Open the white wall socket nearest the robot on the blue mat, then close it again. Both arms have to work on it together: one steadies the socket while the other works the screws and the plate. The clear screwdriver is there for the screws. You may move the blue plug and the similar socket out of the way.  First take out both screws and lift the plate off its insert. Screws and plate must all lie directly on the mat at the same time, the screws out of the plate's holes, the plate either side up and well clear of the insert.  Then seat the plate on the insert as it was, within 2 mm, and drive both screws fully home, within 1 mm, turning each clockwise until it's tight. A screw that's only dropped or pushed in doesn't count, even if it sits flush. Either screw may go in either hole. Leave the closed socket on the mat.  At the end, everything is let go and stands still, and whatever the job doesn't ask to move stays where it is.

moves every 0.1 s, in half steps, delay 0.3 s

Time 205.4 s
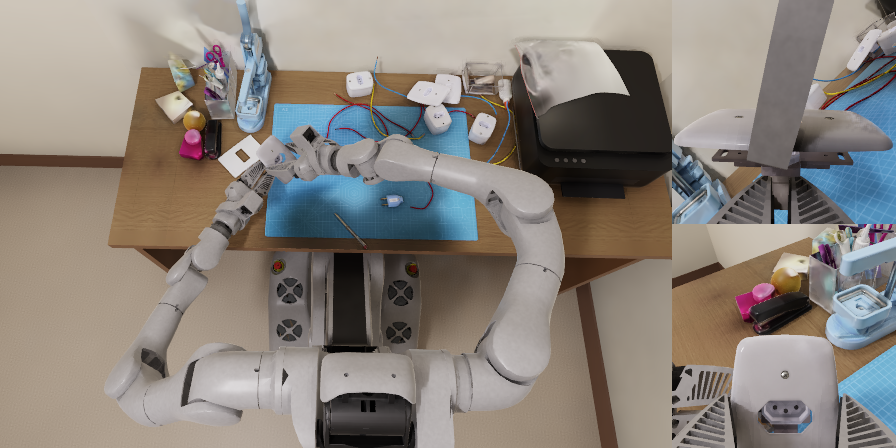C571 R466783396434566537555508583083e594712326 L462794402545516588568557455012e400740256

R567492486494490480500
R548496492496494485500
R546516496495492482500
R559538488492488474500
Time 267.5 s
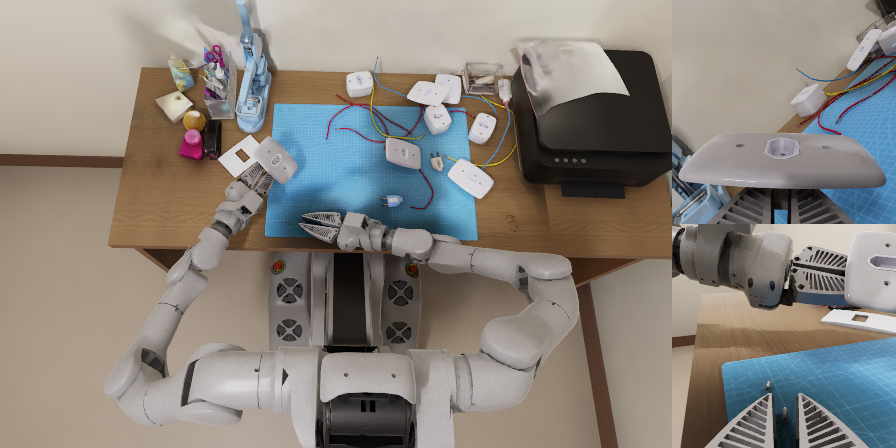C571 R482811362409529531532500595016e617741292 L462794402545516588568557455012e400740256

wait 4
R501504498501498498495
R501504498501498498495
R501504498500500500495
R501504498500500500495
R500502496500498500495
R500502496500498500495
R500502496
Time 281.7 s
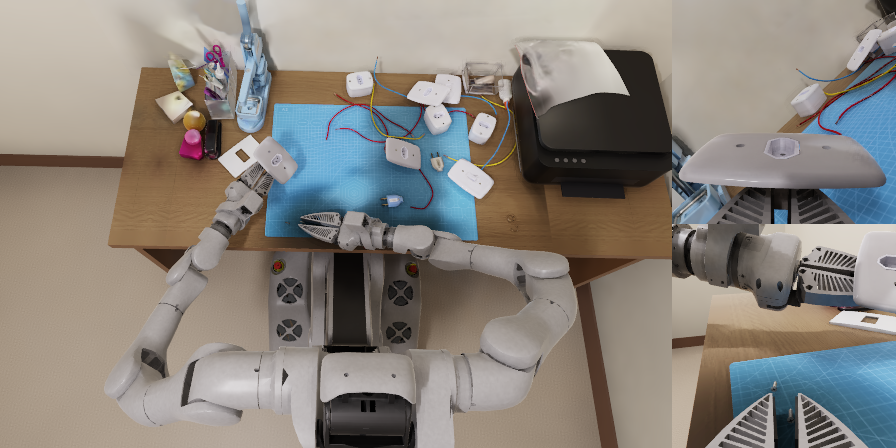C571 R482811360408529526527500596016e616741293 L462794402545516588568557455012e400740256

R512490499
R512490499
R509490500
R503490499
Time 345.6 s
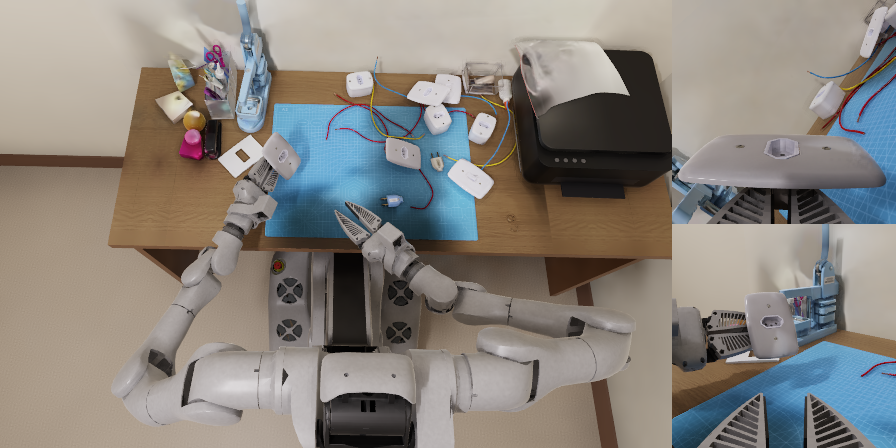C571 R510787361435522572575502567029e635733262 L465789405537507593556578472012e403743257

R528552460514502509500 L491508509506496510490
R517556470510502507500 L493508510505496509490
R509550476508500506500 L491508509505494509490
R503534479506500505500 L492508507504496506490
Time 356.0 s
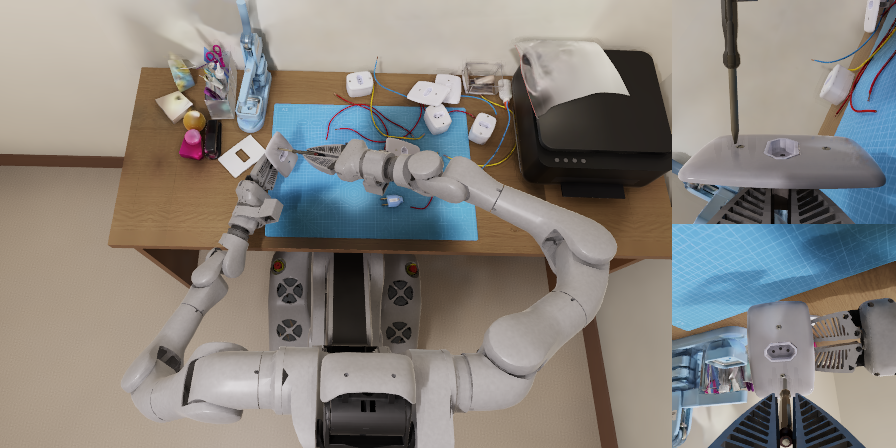C571 R487768393421547539453494412011e620720306 L464790407532501595544588484012e405746259

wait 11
L503498499
L503498499
L500500500
hold
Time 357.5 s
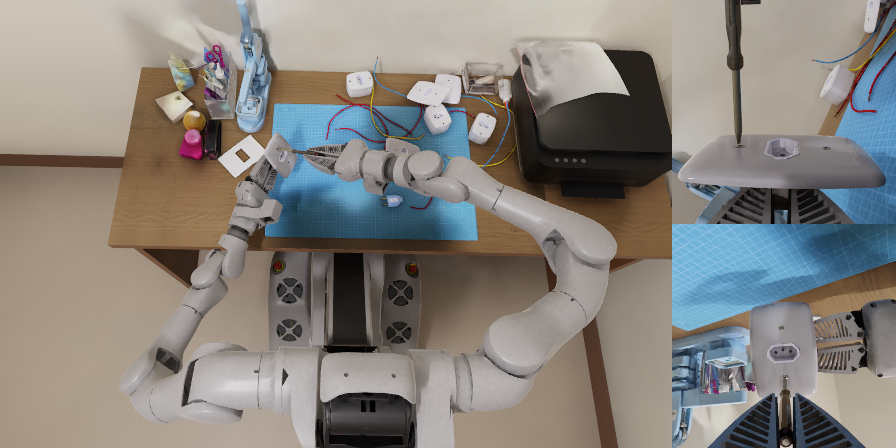C571 R487768393421547539453494412011e620720306 L464790407532501595544588484012e405746258

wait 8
L503500499
L503498499
L503498499
L505498498
L503498499
hold
hold
hold
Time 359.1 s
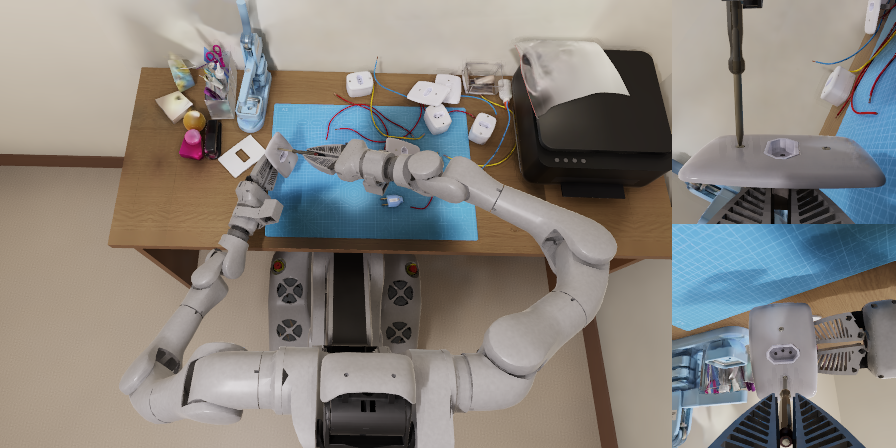C571 R487768393421547539453494412011e620720306 L464789406532501595544588484012e405746258

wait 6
L503500499
hold
hold
R498500499495504502490
R498500499487508505490
R498500499479512507490
R498500499472516511490
R498500499472518513490
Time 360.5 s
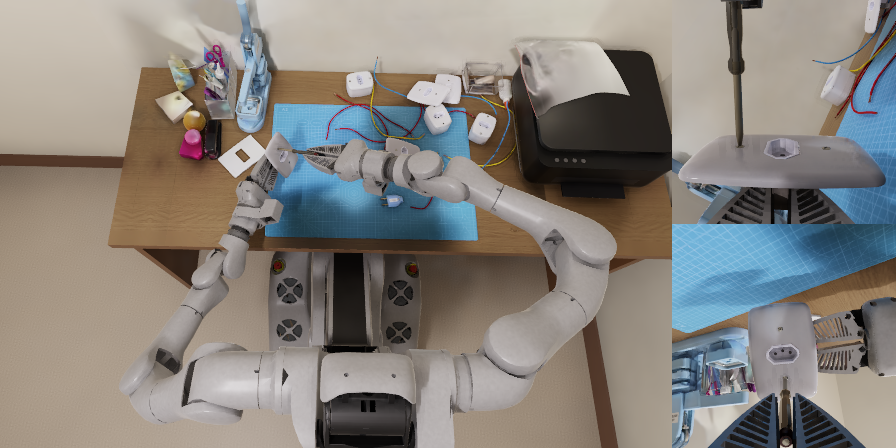C571 R487768393421548539451491413011e620721306 L464789406531501595544588484012e405746258

R498500499472518513490
R498498499470518512490
R498498499470518512490
R498500499471518510490
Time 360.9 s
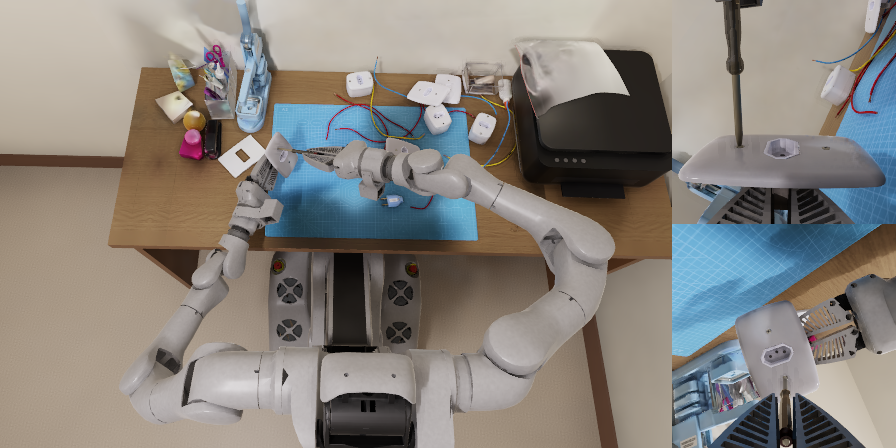C571 R487768392422549539443470423011e619721307 L464789406531501595544588484012e405746258

R497500501470518512490
R497498501472518513490
R497498501472518513490
R497498501470518512490
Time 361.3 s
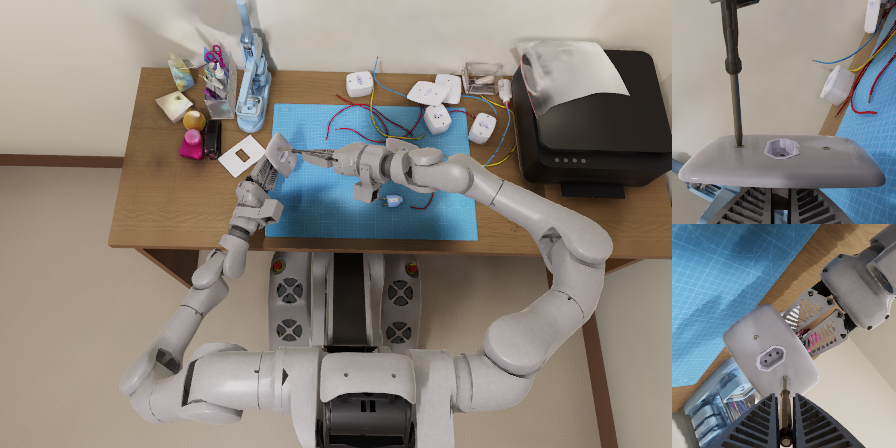C571 R487767392422550538438451439011e619721308 L464789406531501595544588484012e405746258

R497498501470518512490
R497498501472518513490
R497498501472518513490
R496498503470520512490
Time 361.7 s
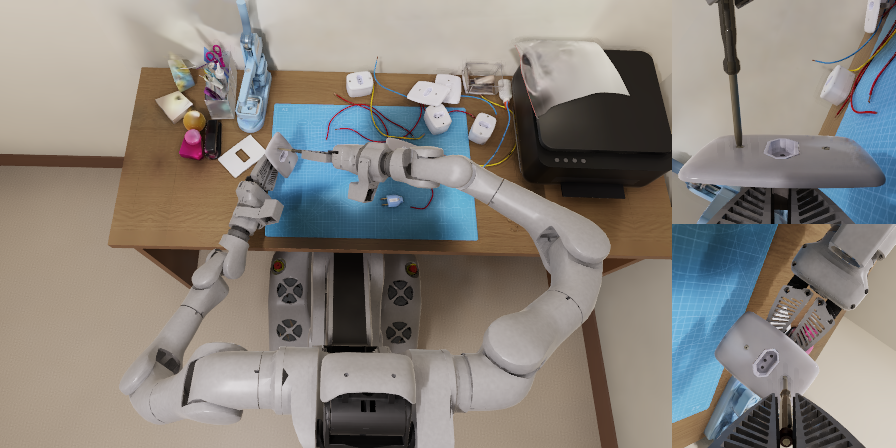C571 R486767392423552537437432463011e618722308 L464789406531501595544588484012e405746258

R498498504470520512490
R498498504472518513490
R498498504472518513490
R498498504470518512490
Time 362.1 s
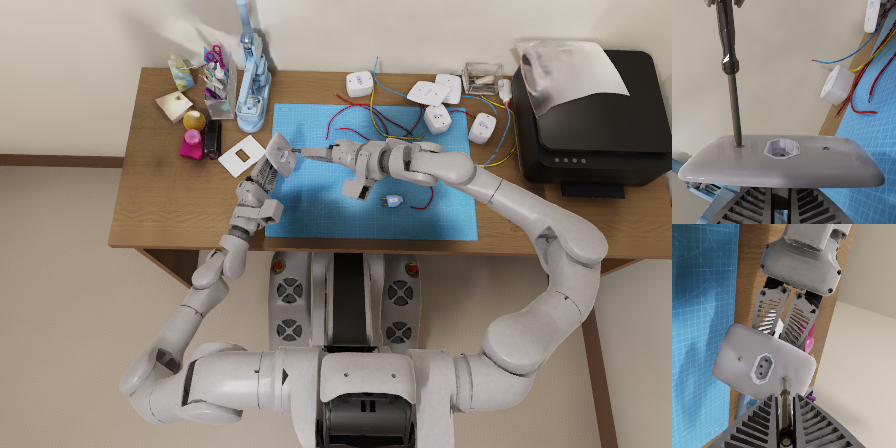C571 R486767392423553536440421488011e617723308 L464790406531501595544588484012e405746258

R498498504470520512490
R498498504470520512490
R500500504470518512490
R500500504472518513490
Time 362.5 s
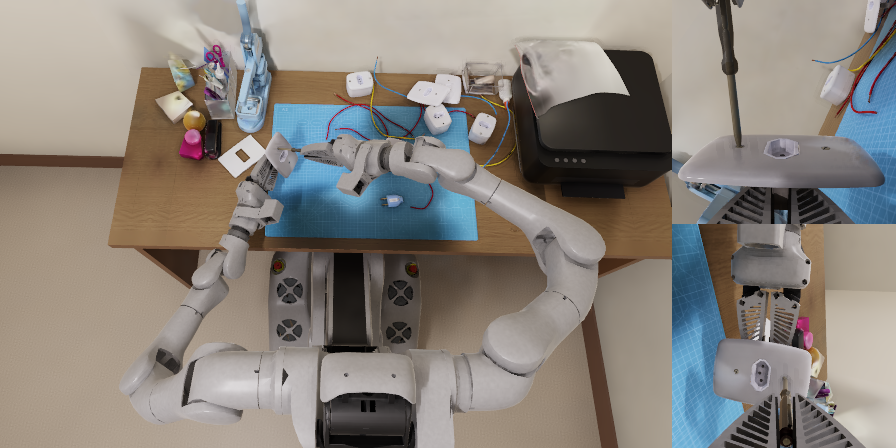C571 R486766392423553534447416511011e616724308 L464790406531501595544588484012e405746258

R500500504472520513490
R500500504470520512490
R500500504470518512490
R500500504470518512490
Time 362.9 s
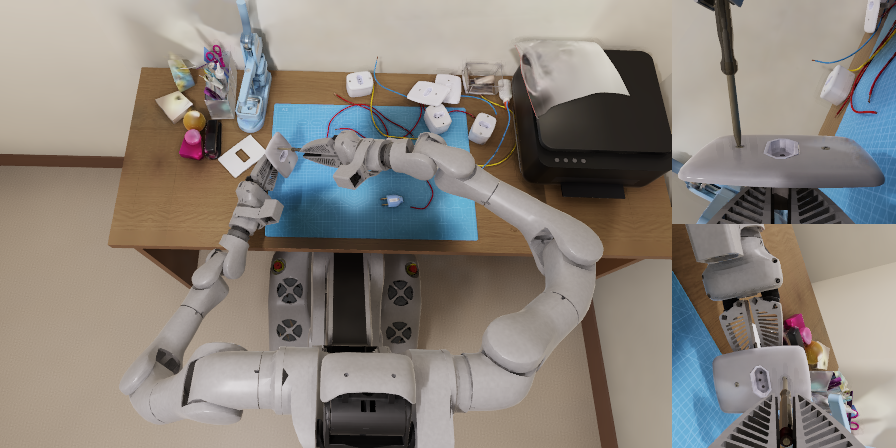C571 R485766392422554533460417539011e615726308 L464790406531501595544588484012e405746258

R500500504470520512490
R501500503476516508490
R501502503483512507490
R501502503492506503490
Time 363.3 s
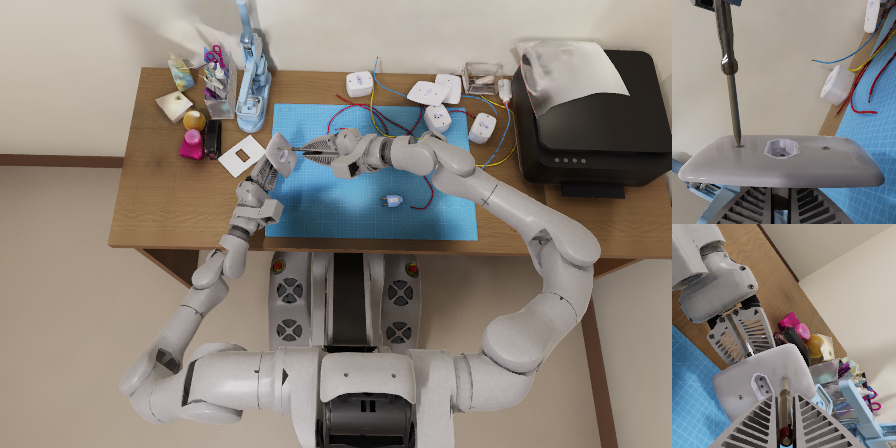C571 R485765392422554531474426562011e615727308 L464790406531501595544588484012e405746258

hold
hold
hold
hold
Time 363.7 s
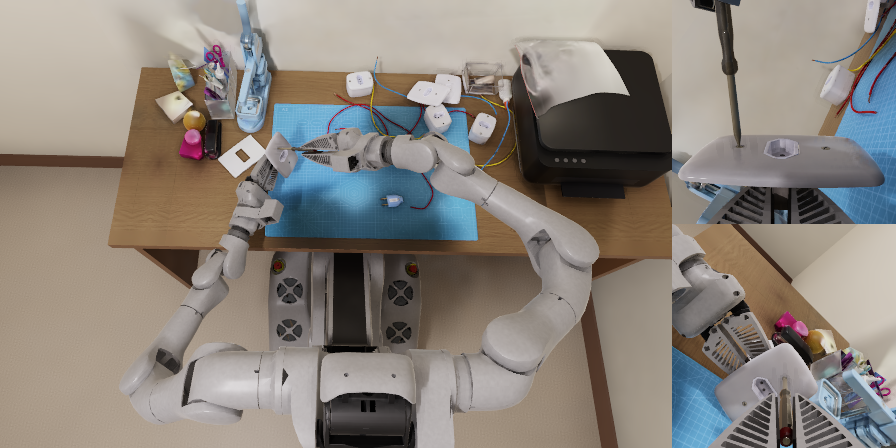C571 R485765393421554531481431570011e614728308 L464790406531501595544588484012e405746258

hold
R500502500511494496490
R501502498521488493490
R499502497536478484490
R500502496545472480490
R500502496550470480490
R502504496550470480490
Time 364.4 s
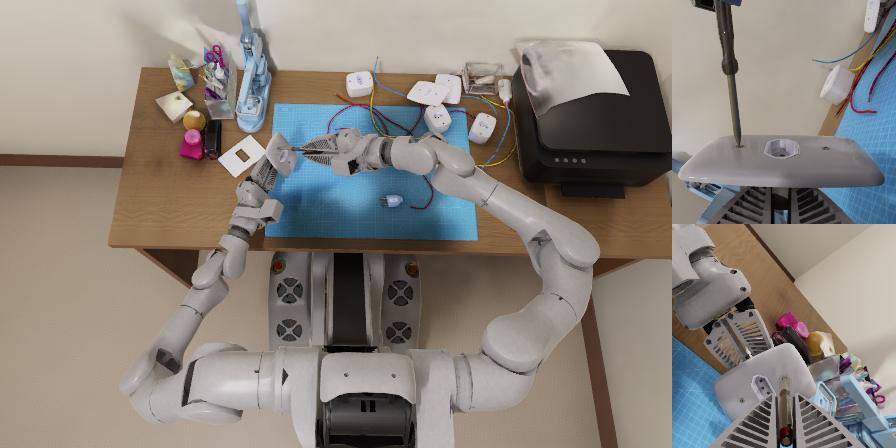C571 R485765393422553532474425561011e615727308 L464790406531502595544588484012e405746258

R502504496550470480490
R502502496550470480490
R503502499539476483490
R503502499528482487490
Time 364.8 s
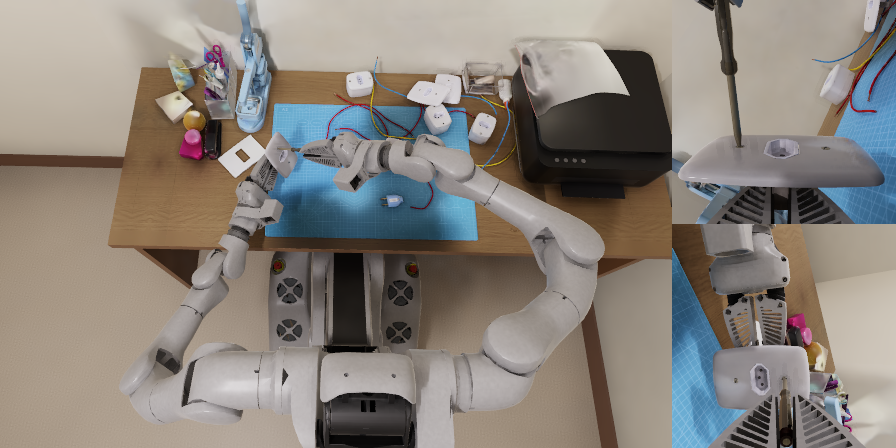C571 R485766392423553534455416529011e616725308 L464790406531502595544588484012e405746258

R503500499514492494490
hold
hold
hold
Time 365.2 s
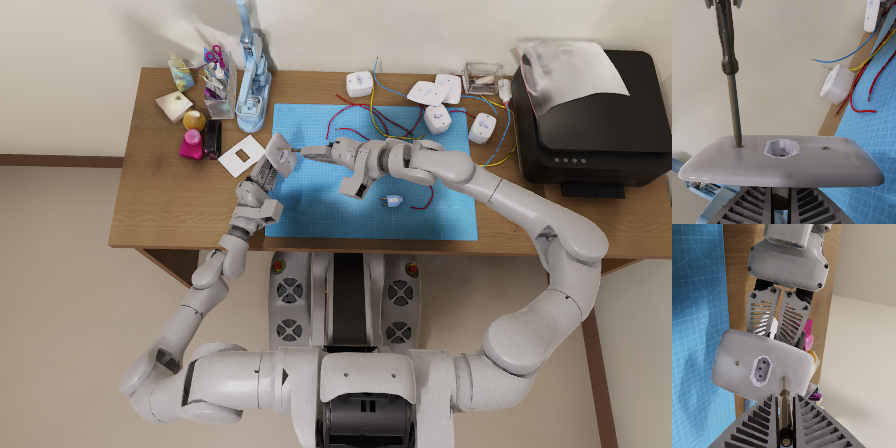C571 R486766392423553536442419495011e617722308 L464790406531501595544588484012e405746258

hold
L497502501
L495502502
L495502502
L492502503
L494502504
L495500502
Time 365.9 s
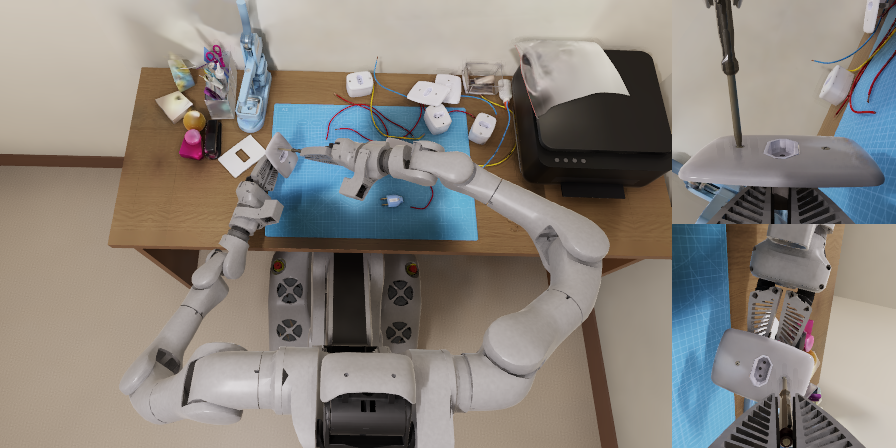C571 R486767392423553536441419494011e617722308 L464790406531502595544588484012e405746258

L496498503
L497498501
L497498501
L495500502
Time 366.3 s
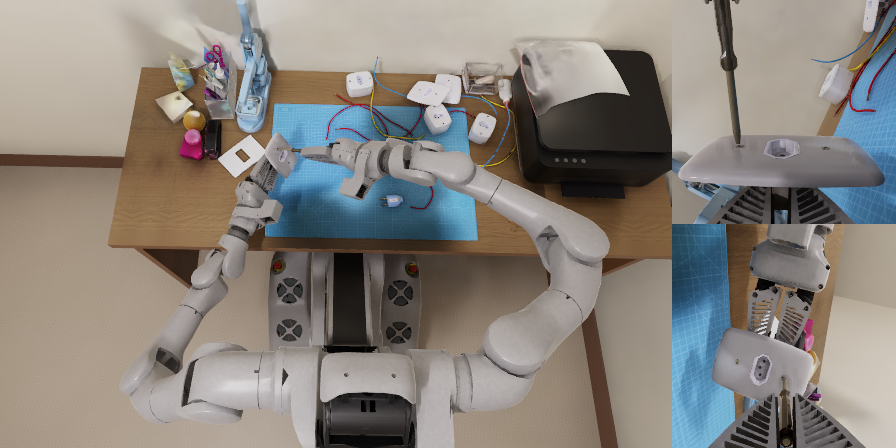C571 R486766392423553536441419494011e618722308 L464790406532502595544588484012e405746258

hold
R508504497512492494490 L497500501
R517506493524484492490 L499500502503500499490
R519512489536476486490 L500500504
R518520491542472482490 L503502504
R513524491551466478490 L504502502502502501490
R515528492559460475490 L504504500
R516530490560458473490 L502502501503502499490
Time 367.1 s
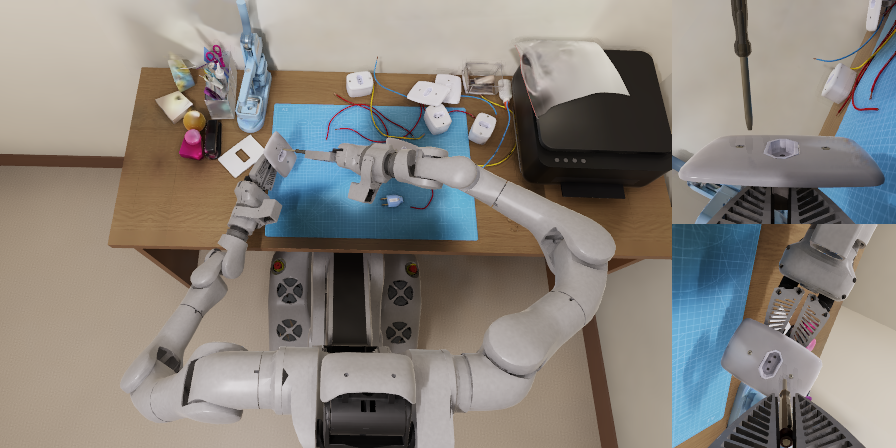C571 R489768391423551537438428469011e620721306 L463790407531500595545588485012e405746259

R518532491562460472490
R512526493556466476490 L504502502502502501490
R510520494547470481490 L504502502
R508516497541476484490 L501500503503502499490
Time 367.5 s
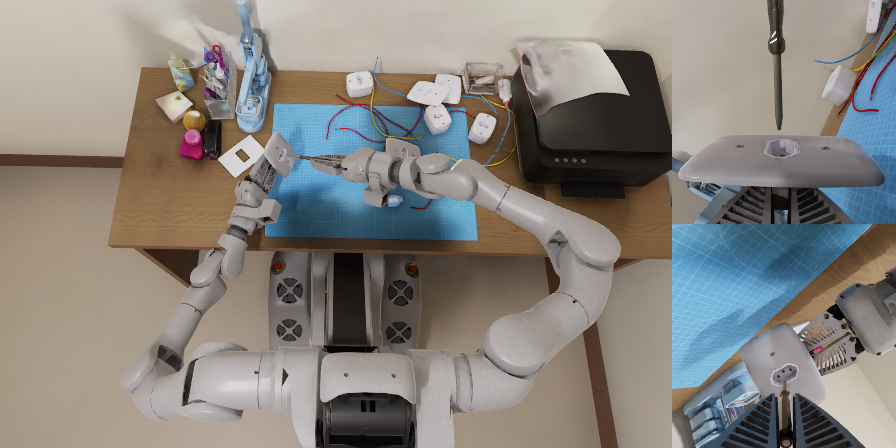C571 R492774391422550537443464426011e622720304 L463790407532499595545588485012e406746259

R506514501535480488490
R503514499528484489490 L501502503502502501490
R502516501522488491490 L503502504
R500508500499500502490
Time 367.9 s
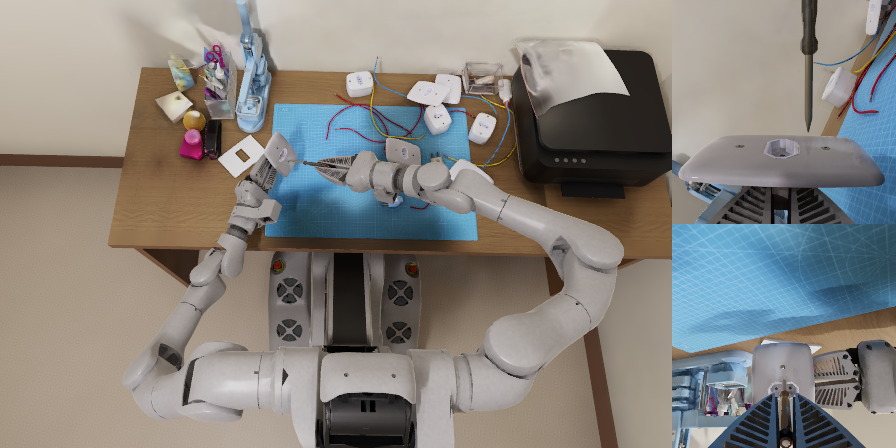C571 R494779390421549537458501409011e624720302 L464791408533498594545588486012e406747260

R498504499477514511490
R499504497472518513490
R500502500474516512490
R498500499478514509490
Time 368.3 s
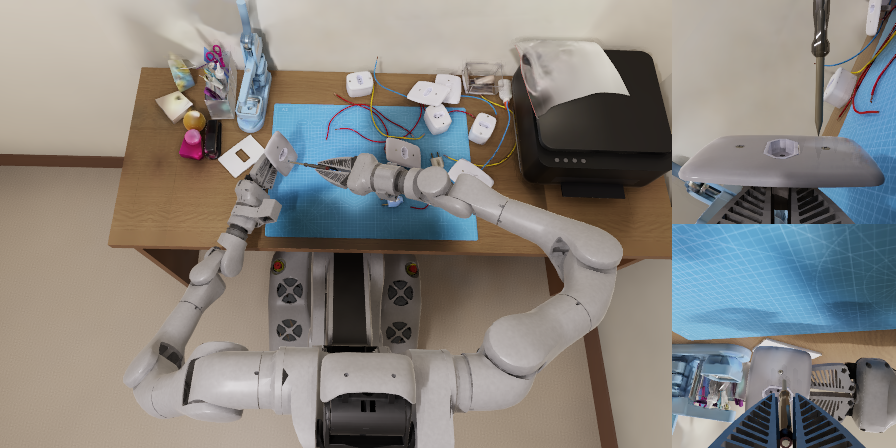C571 R494781390421548538462508408011e625721301 L464791408533498594544589486012e406747261

R501500503483512507490
R500500500491506505490
hold
hold
